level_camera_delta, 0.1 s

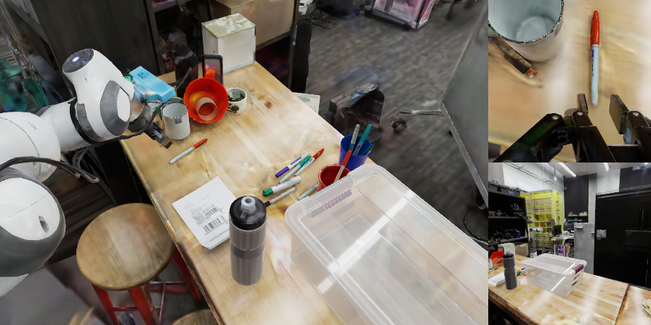R -219 687 722, 30 91 30, 70 0 -71, 30. Camera 772, 0 73 68, 100 0 0

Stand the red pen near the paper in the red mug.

R518525508500500500499
